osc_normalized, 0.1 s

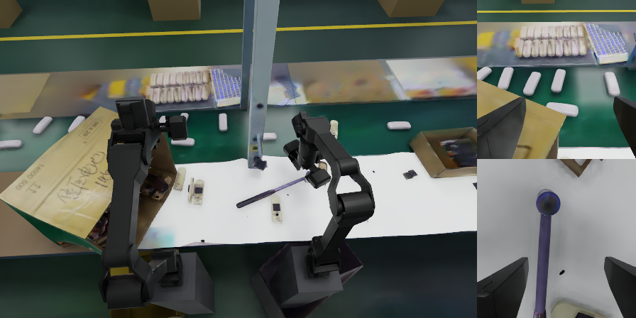R 291 -224 99, -5 -10 -99, -91 -41 9, 55. L 353 235 336, 86 1 -51, 1 -100 -1, 63. Camera -154 27 894, 55 -3 -84, -5 -100 0

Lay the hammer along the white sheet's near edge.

[-0.005, 0.000, -0.001, -0.001, 0.000, 0.004, -0.30, 0.000, 0.000, 0.000, 0.000, 0.000, 0.000, -0.47]
